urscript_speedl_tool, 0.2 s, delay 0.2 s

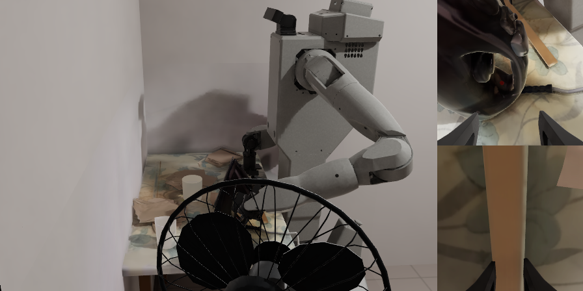R 142 877 1875, 1 100 -7, -99 1 -13, 23. L 103 733 1388, 3 46 89, 93 32 -20, 49. Camera 893, 0 34 94, 100 0 0

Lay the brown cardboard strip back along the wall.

speedl(in_tool([-0.009, 0.011, -0.059, -0.05, -0.01, 0.03]), a=5) # right
rq_move(255) # right
speedl(in_tool([0.000, 0.000, 0.000, 0.00, 0.00, 0.00]), a=5) # left
rq_move(115) # left
